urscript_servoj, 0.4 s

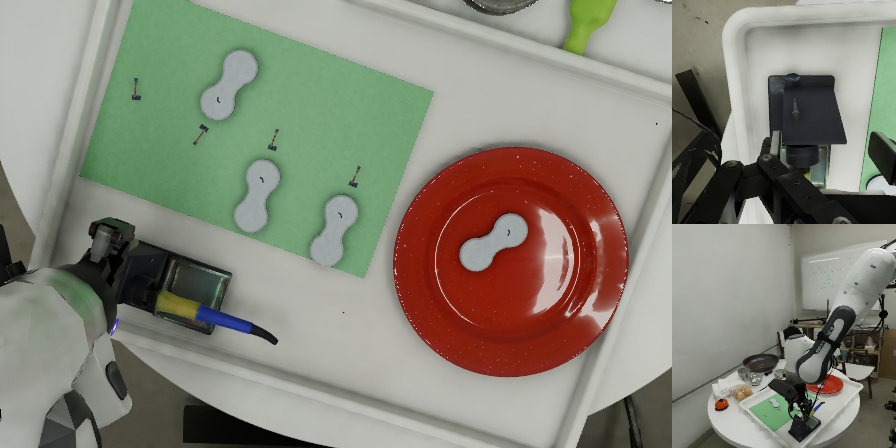R joints 39 40 -18 -115 24 153 114, 554 199 87, 1 0 -100, 94 -33 1, 71. Camera 725 -34 855, -15 2 -99, 2 -100 -3
servoj([0.6819, 0.7054, -0.3111, -2.0137, 0.4241, 2.6660, 1.9879])
rq_move(48)

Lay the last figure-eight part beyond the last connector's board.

servoj([0.5374, 0.5897, -0.3237, -2.1192, 0.3748, 2.6591, 1.6182])
rq_move(46)
